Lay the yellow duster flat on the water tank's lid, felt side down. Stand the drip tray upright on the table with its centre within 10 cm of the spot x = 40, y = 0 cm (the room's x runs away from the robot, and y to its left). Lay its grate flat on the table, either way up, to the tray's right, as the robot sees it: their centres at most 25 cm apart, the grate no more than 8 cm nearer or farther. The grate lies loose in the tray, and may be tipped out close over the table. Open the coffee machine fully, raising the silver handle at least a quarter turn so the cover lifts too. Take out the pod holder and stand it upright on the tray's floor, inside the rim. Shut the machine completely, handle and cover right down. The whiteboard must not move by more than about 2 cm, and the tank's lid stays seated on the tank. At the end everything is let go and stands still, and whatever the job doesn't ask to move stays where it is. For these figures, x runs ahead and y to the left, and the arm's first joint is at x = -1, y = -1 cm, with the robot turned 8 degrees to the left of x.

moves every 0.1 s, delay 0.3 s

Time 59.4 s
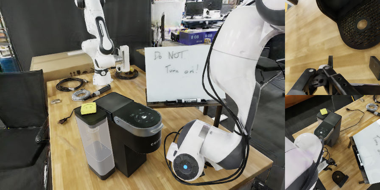C529 R555658391532565568531561427064e577504348

R501497495
R502496498
R503496500
R502496501
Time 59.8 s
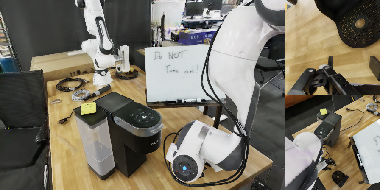C529 R554658390533565568531561427064e577504347

R501495501
R500496501
R499497500
hold
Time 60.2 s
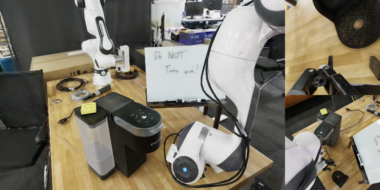C529 R555658390533565568531561427064e576504347

hold
hold
hold
hold
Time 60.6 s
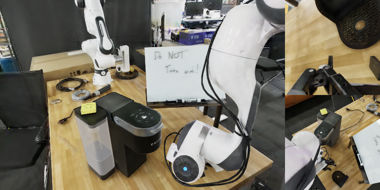C529 R555657390533565569531562427064e576503346

R510501499495498495496
R520501498490496489500
R528500498486494485492
R532499498484492483500
R533499498482491483492
R534499498482491483495
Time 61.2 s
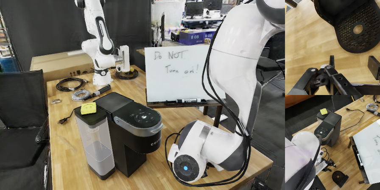C529 R558657389536565567535557426060e577502346

R534499497481491483491
R534499497481491482495
R533499497481491482492
R532500497481491483500
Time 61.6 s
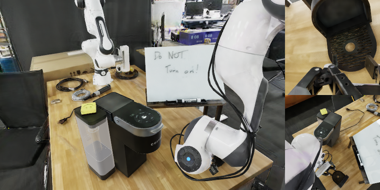C529 R569656389544567559551535421050e580500346

R533501497481491483492
R534501497481491483500
R534501503484493486495
R533501508487494490500
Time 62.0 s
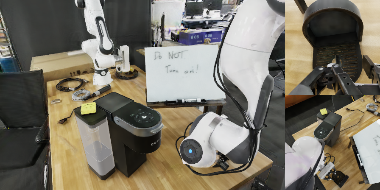C529 R578656388552567553560515421042e582499346

R523501508491496494500
R520501511494497497500
R516502512495498499500
R512502512496498500500
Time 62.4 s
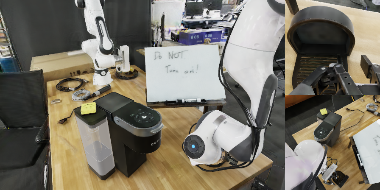C529 R588656389559566547565496424037e584499347

R507503511497497501500
R502504508497497502500
R499504506497497502464
R498504505497497501464
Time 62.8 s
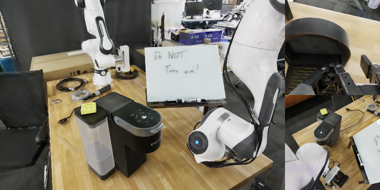C529 R594655391561565545565492424037e586499348

R498504505497497501466
R499504505497497501476
R499504505498498501485
R499504504498499501491
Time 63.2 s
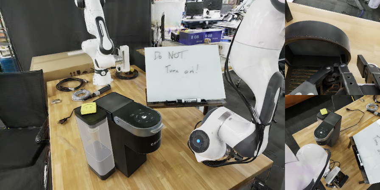C529 R594655391560566545565492424020e587499348

R498504502499499501491
R498504500499499501491
R497504499
R497504498e495502500
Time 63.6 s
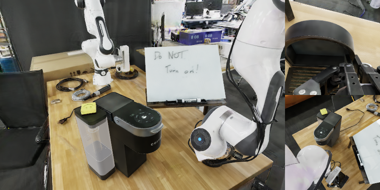C529 R594655393559567545566491426009e588498348

R498504498
R498504498
R501502501
R504500503
R505500505
R509496507
R513492509
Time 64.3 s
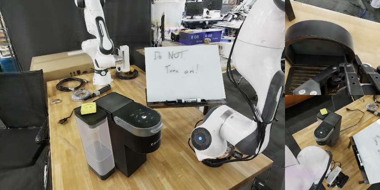C529 R594655393559567545567491426009e589498348

R512492508
R511492506
R508492505
R506492504
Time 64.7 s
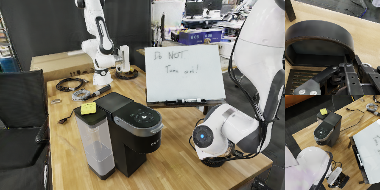C529 R595655395558568545568491427009e589498348

R505492503
R505492503
R504492503
R503493502
R502495500
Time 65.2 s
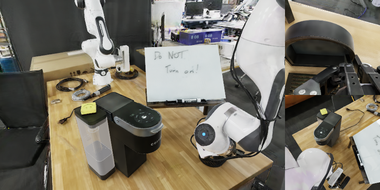C529 R597655395558569545567491427009e590497348

R501497498
R501498497
R501499497
R500499498
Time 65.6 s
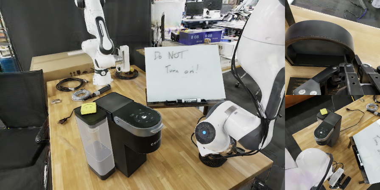C529 R597653397558568545567492426009e591497347

hold
hold
hold
hold
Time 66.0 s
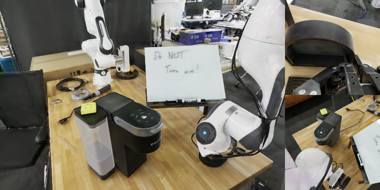C529 R598653396558568545567491427009e591496347

hold
hold
hold
hold
hold
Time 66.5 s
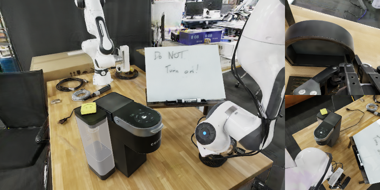C529 R598653396558568545567491427009e590496347

hold
R491490493496501506491
R482480486491501511491
R473479479486500517491
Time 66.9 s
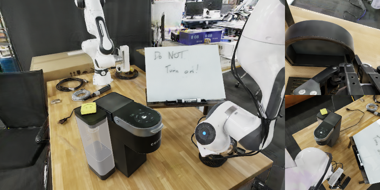C529 R598653396558567545567491426009e590496346

R470479477484500520491
R472485476483499521491
R473491475482499521491
R472496475482499521491
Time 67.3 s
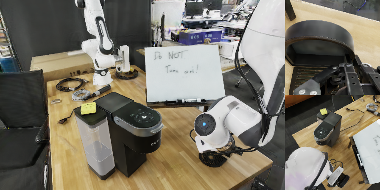C529 R592650392553576539566492426009e592492343

R470499475482499522491
R469500476483499522491
R469501477484498522491
R469501478484498522491
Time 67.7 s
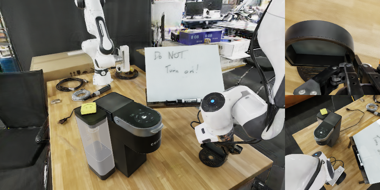C529 R584647385537590524567492426009e599485338

R469502479484498522491
R469503480484499523491
R468505481484499523491
R466508481484499524491
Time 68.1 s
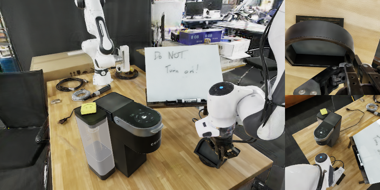C529 R576648377518598507567493426009e605484338

R464510482484499525491
R462512483484500526491
R460513484484500527491
R460514485484500527491
